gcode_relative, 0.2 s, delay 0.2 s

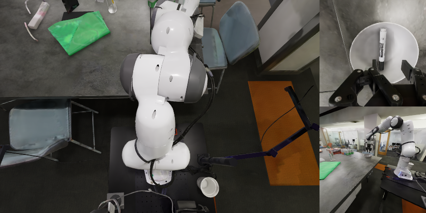R 609 -157 123, 0 6 -100, -98 18 1, 53. Camera -14 -14 903, 31 -2 -95, -6 -100 0

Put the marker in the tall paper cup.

G91 G1 X-0.8 Y-3.7 Z-12.5 A1.5 B-0.1 C-0.1 S31.2
